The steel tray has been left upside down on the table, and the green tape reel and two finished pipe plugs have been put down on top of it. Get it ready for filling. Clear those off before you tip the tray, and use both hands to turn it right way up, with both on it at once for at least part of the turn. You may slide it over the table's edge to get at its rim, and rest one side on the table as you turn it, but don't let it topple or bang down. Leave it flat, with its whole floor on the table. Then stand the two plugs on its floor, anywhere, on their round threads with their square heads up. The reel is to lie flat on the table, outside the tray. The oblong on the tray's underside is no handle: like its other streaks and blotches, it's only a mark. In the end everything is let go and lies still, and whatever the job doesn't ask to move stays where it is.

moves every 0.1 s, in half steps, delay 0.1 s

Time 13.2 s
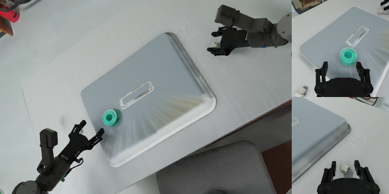C562 R467697346418550528532500595045e532641253 L372682284535552578591500459072e338612160

Re510494502 L507494504502510500500
Re510494502 L512494503502512498500
L512494503502512498500
L512494503502510500500
L512494503502510500500
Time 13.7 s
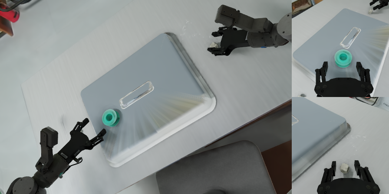C562 R467697346418551528532500595045e533640253 L375681284544551574586500449072e335612163

L512492503502510498500
L505494503502508498500
L502496502
hold
hold
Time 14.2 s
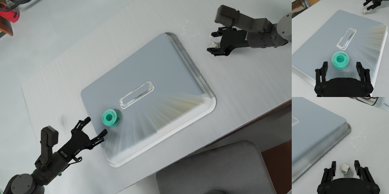C562 R467697346418550528532500595045e533640253 L377680284549550571583500444072e334612165

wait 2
L506514511
L511530523
L515536526
L515534528
L515534526
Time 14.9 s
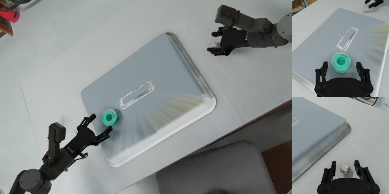C562 R467697346418550528532500595045e533640253 L379686288549550571583500444072e336618168

L515534526
L512528519
L509522514
L505512507500500500468
L502504502500500500468
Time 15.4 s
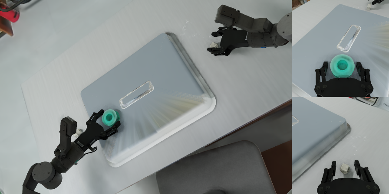C562 R467697346418550528532500595045e533640253 L382693293549550571583500444066e340626172

L500500500500500500479
L502500500500500500485
L502500500500500500485
L500500500500500500485
L500458500
L500418500
L499438504
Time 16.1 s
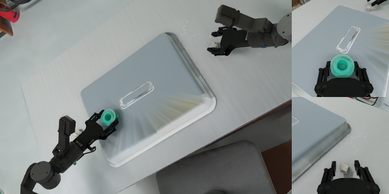C562 R467697346418550528532500595045e533640253 L382688293549550571583499444057e339625172

L500480500
hold
hold
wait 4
R482484506500502498500 L476500505
R465468513500506498500 L453500508
